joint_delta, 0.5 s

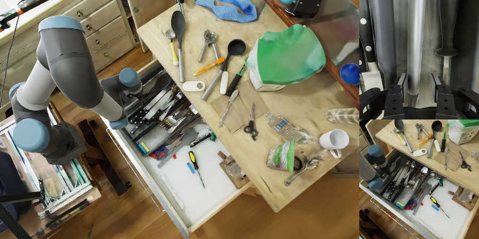R joints -193 -48 136 -178 -90 160, 421 44 71, 1 0 -100, -14 99 0, 31. Camera 386 -410 1410, 11 18 -98, 85 -53 0

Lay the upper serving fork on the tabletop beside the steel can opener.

R489391506601500477501
